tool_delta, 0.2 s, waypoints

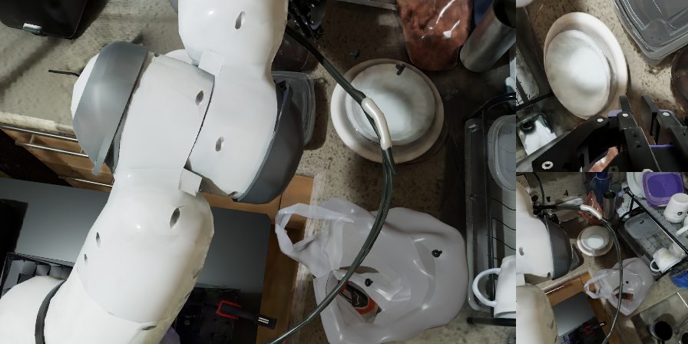R 102 869 531, 47 81 -35, -62 59 51, 18. Camera 1036, 0 96 28, 100 0 0

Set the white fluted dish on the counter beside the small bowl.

R454484546504511511501
